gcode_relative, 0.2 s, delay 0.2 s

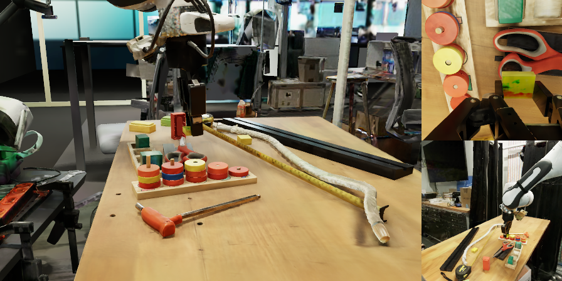R 535 -20 85, 8 1 -100, -30 96 -1, 33. Camera 600 -754 265, -4 96 -27, 100 5 0

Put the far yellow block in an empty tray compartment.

G91 G1 X-22.0 Y3.4 Z-4.2 A0.1 B0.0 C0.5 S0.3
